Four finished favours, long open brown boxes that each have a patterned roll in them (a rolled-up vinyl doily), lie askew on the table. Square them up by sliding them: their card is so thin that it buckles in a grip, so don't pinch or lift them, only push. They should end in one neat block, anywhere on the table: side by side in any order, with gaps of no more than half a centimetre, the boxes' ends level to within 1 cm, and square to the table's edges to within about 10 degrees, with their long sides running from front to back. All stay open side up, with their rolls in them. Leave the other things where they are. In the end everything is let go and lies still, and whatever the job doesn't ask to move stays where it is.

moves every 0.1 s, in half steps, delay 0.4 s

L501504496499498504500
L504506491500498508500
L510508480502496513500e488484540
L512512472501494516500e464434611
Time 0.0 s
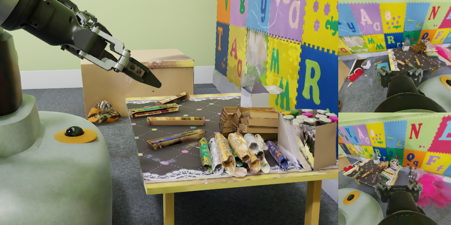C518 R495529383571557541550500414102e351491355 L461536538580560496495500400102e324499491

L508518461500496518500
L502526458500498522500
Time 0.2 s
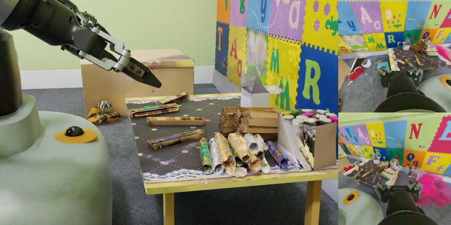C518 R495529383571557541550500414102e351491355 L460537538579562497496500400102e324499492

L498524457498498522490e522394680
L497522461500498518490
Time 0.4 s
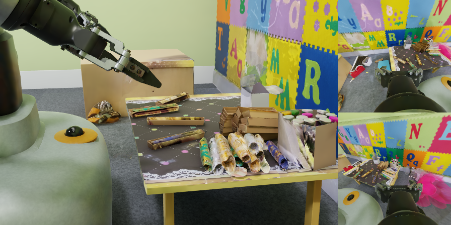C518 R495529383571557541550500414102e351491355 L462537538576565500500500400102e323496499

L501518462501496516484
L506516460499496516490e573474606
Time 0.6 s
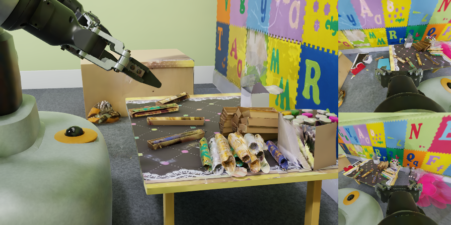C518 R495529383571557541550500414102e351491355 L463539535572570502503500400102e320485516

L510514459499496516484e583492596
L510516459499494514489
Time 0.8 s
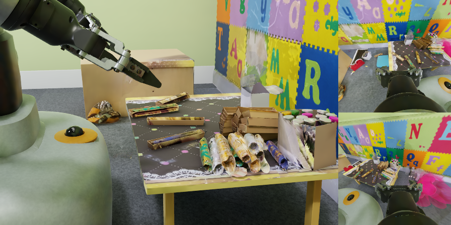C518 R495529383571557541550500414102e351491355 L463541532566575503505500400097e322476533

L515516454500494512481
L516520448497492514486e597552545
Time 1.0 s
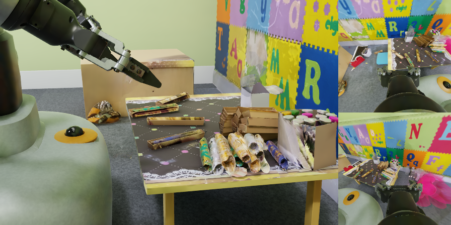C518 R495529383571557541550500414102e351491355 L463543528561579505508500400088e328473543

L521524443496490511476e604570529
L523530443498488510483
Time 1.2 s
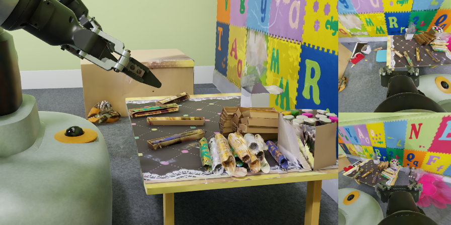C518 R495529383571557541550500414102e351491355 L463545525556582506511500401079e336474552

L523538433497486507472
L526542428497486506480e578600454
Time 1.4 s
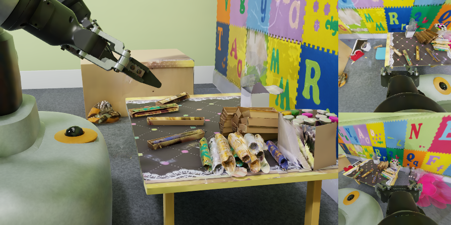C518 R495529383571557541550500414102e351491355 L464547521551585508514500401068e344479556

L524548429497486504471e573576461
L523550435498486502480
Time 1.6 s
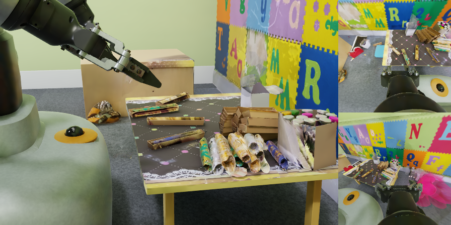C518 R495529383571557541550500414102e351491355 L466550516547588510519501402055e354487557

L518562440498488500482
L515574446500488500491e536542460
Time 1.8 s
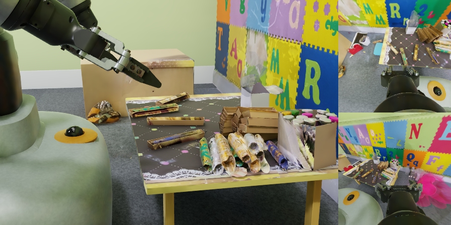C518 R495529383571557541550500414102e351491355 L468554510544589512525501403039e361499552

L505568466499494504495e530516492
L500552488
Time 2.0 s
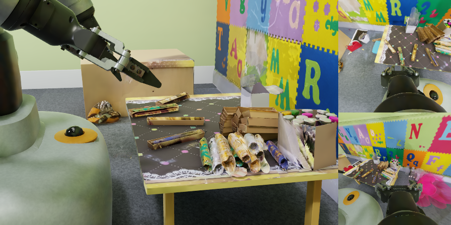C518 R495529383571557541550500414102e351491355 L470558504543589514530501405022e367506547

L502526502
L498510502
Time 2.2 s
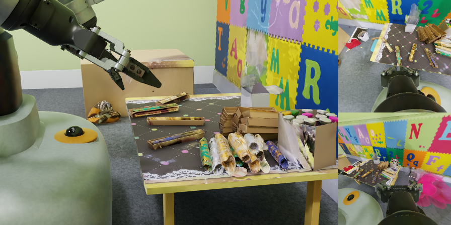C518 R495529383571557541550500414102e351491355 L472564498543589516535500406011e370512542

hold
hold
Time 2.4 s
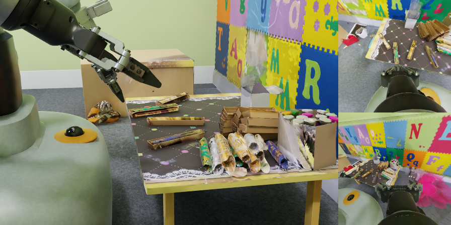C518 R495529383571557541550500414102e351491355 L473571495542589516536500407008e373514541

hold
R498506510498500502500 L502516500
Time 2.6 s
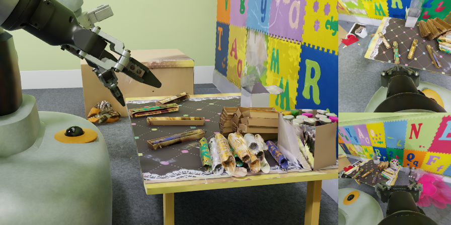C518 R495529383571557541550500414102e351491355 L473573495542589516536500407007e373514541

R499512518497500506500 L504530503
R497518538496498509500e516490462 L509536508
R499522549494498511500e524490452 L516534511
R489526557493496513492 L526520515
